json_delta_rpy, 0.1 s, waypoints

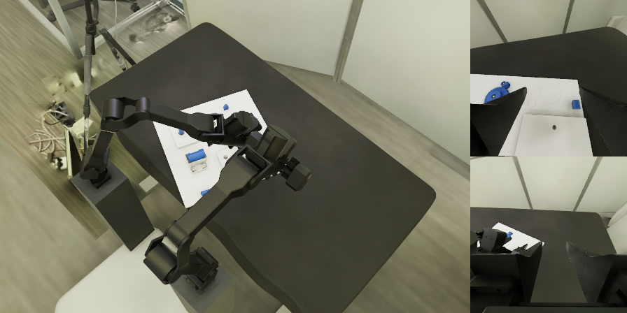R 354 -247 284, 76 1 -65, 1 -100 -1, 40. L 436 -92 106, 70 -30 -65, -37 -93 3, 86. Camera -127 -505 1178, 37 35 -86, 68 -73 0

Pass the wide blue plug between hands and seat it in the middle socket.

{"right": {"position": {"x": -0.1, "y": 0.1, "z": 0.3}, "rotation": {"roll": 0.0, "pitch": -0.1, "yaw": 0.0}}, "left": {"position": {"x": -22.8, "y": -52.6, "z": -37.4}, "rotation": {"roll": -0.1, "pitch": 0.0, "yaw": -2.8}}}
